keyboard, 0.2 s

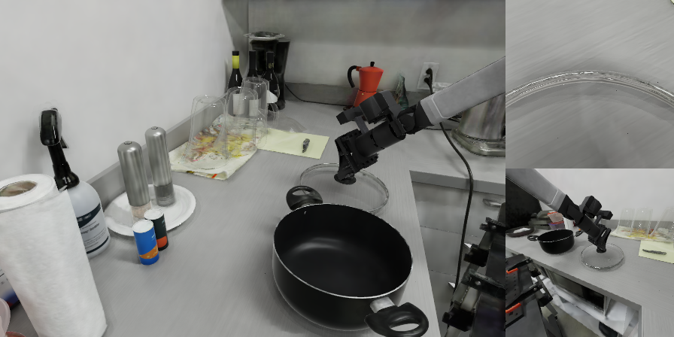R 261 428 754, -47 70 54, 76 0 65, 42. Camera 494, 0 48 88, 100 0 0

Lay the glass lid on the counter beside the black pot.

> f1 s1 x42
